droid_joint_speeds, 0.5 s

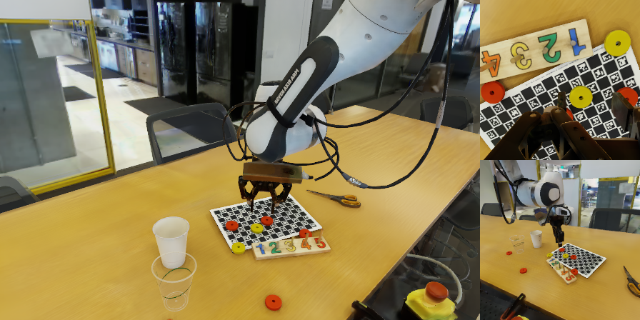R joints -17 18 3 -131 -5 152 41, 529 -130 114, 3 -2 -100, 77 63 1, 52. Camera 105 450 593, 60 -68 -42, -74 -68 4

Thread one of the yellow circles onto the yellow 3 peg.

[-0.02, 0.16, -0.02, 0.13, 0.02, 0.03, 0.02, 0.41]
